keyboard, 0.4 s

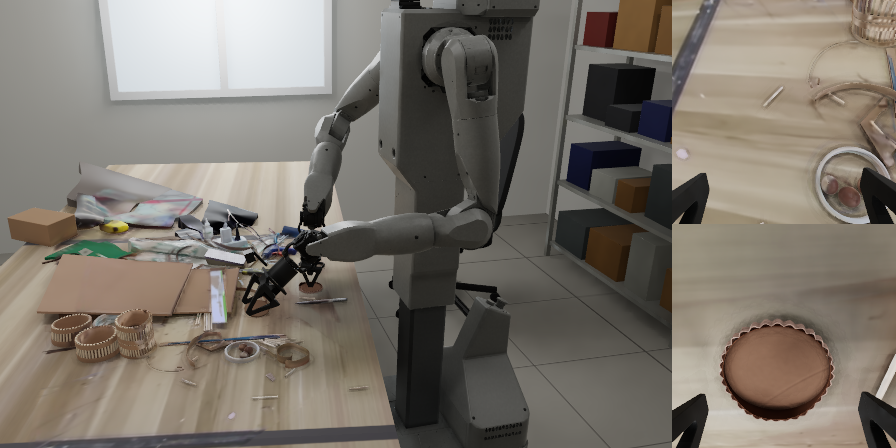R -83 849 1818, -4 100 0, 2 0 -100, 89. L -217 717 1375, -72 63 -29, -23 18 96, 89. Base. Camera 890, 0 34 94, 100 0 0

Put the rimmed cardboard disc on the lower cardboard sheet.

R> a1 f21 w9
